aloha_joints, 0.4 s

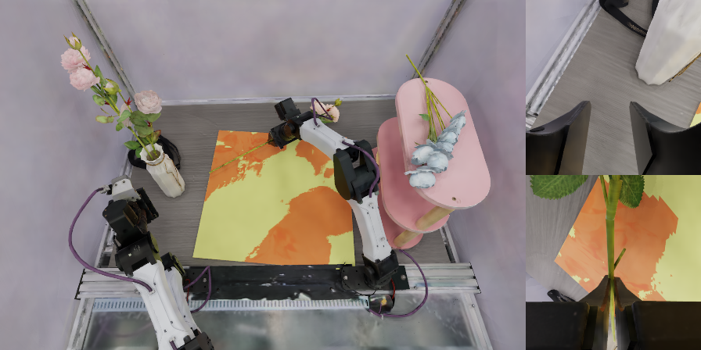R joints 28 135 113 -37 1 88, 497 -2 61, 46 23 -86, -74 -43 -52, 3. L joints 31 21 28 -32 5 2, 191 402 171, 82 38 -43, 42 -91 0, 40. Camera -156 13 955, 49 2 -87, -1 -100 -3
[0.536, 0.365, 0.491, -0.567, 0.088, 0.043, 0.46, 0.492, 2.356, 1.968, -0.639, 0.025, 1.537, 0.04]

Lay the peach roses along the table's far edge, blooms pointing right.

[0.536, 0.365, 0.491, -0.567, 0.088, 0.043, 0.47, 0.440, 2.475, 2.128, -0.487, 0.190, 1.693, 0.00]
